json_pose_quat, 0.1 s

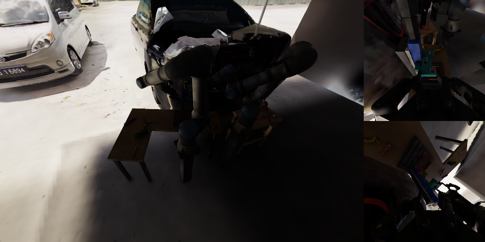R 364 6 812, 36 62 -70, -38 78 49, 50. L 423 173 748, -23 -68 -70, -95 32 -1, 46. Camera -509 482 1448, 66 -24 -71, -35 -94 0
{"right": {"position": [0.364, 0.006, 0.812], "rotation": [0.243, -0.130, 0.911, 0.306], "gripper": 0.050}, "left": {"position": [0.423, 0.173, 0.748], "rotation": [0.314, 0.536, -0.750, 0.229], "gripper": 0.046}}

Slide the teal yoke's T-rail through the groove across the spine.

{"left": {"position": [0.422, 0.170, 0.748], "rotation": [0.314, 0.536, -0.749, 0.229], "gripper": 0.006}}
